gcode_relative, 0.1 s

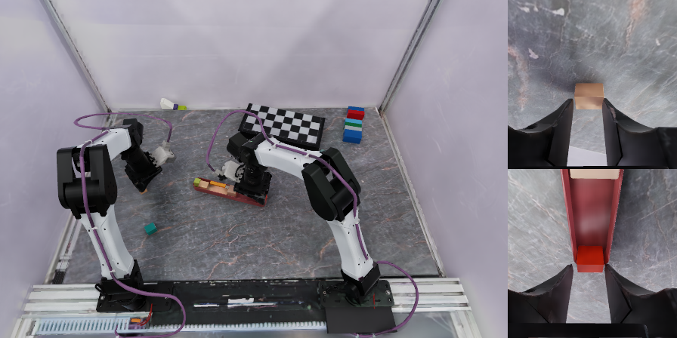R 303 -53 39, 1 7 -100, 95 -30 -1, 38. L 362 356 26, 5 -7 -100, -81 -59 0, 30. Camera -189 -17 906, 57 -1 -82, -2 -100 0

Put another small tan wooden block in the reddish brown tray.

T1 G91 G1 X1.0 Y1.3 Z7.5 A0.6 B-0.9 C0.0 S37.8
T2 G91 G1 X0.1 Y0.0 Z3.0 A0.0 B-0.6 C0.0 S19.9
